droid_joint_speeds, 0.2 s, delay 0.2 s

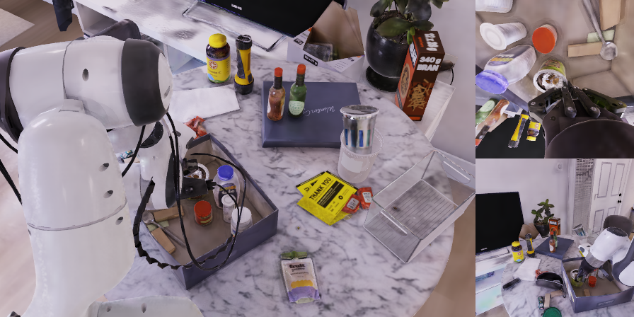R joints 30 30 -8 -142 1 197 -9, 516 190 83, 39 9 -92, -49 87 -12, 7. Camera -121 -228 1039, 60 23 -76, 36 -93 0

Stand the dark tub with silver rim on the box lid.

[0.79, -0.65, -0.82, -0.12, -0.06, -0.54, 0.06, 1.00]
